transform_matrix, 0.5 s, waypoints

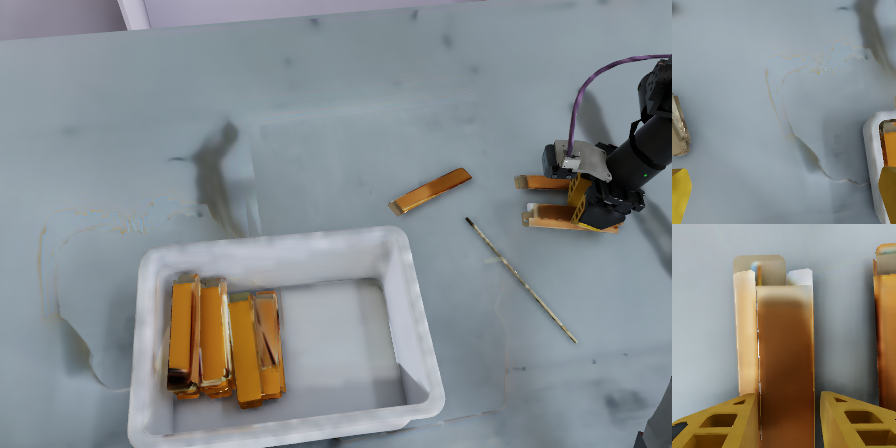R 420 -358 13, 3 37 -93, 99 -11 -1, 27. L 271 350 305, 47 -1 -88, -1 -100 0, 93. Camera -115 -2 703, 60 -2 -80, -2 -100 1
right matrix: 0.108 0.994 0.028 0.420 0.922 -0.111 0.372 -0.358 0.373 -0.015 -0.928 0.013; gripper: 0.027
left matrix: 0.885 -0.014 0.466 0.271 -0.011 -1.000 -0.010 0.350 0.466 0.004 -0.885 0.305; gripper: 0.093

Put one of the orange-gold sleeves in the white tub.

right matrix: 0.428 0.903 0.033 0.376 0.878 -0.425 0.221 -0.292 0.214 -0.066 -0.975 0.092; gripper: 0.000
left matrix: 0.885 -0.014 0.466 0.270 -0.011 -1.000 -0.011 0.349 0.466 0.004 -0.885 0.305
